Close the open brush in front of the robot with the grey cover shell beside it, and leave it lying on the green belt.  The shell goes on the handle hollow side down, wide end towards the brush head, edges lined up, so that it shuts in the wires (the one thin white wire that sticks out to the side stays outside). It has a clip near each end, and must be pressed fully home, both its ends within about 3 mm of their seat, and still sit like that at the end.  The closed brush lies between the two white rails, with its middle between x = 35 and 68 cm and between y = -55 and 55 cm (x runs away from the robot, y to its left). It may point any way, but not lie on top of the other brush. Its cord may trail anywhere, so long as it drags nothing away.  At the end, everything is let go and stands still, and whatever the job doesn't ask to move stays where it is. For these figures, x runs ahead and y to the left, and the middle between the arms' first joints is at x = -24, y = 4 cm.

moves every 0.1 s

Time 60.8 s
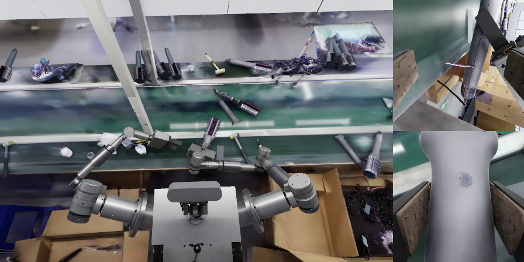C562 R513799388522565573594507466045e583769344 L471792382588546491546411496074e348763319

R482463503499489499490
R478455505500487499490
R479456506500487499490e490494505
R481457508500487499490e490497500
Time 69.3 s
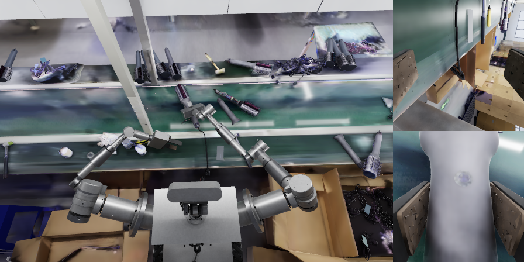C562 R484814468471567569592500539045e570758351 L471792382588546491546411496074e348763319

R500504499
R500503499
R500503500
R500503500
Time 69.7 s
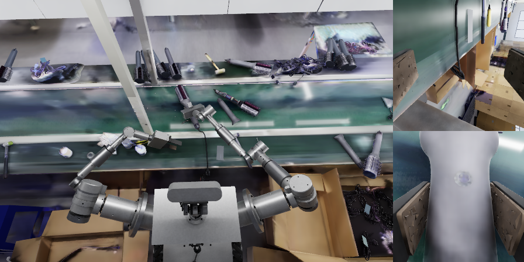C562 R484815468471567569592500539045e570758350 L471792382588546491546411496074e348763319

R500502500
R500503500e495502495
R500504499e494503494
R500500500
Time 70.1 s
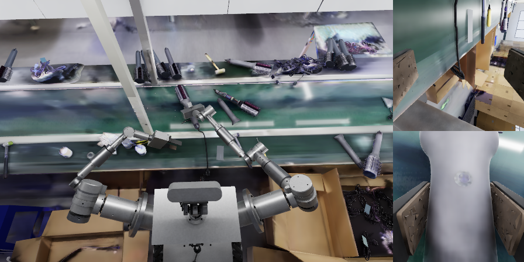C562 R484815468471567569592500539045e568759349 L471792382588546491546411496074e348763319

R500500500
hold
hold
R500501500500500500526
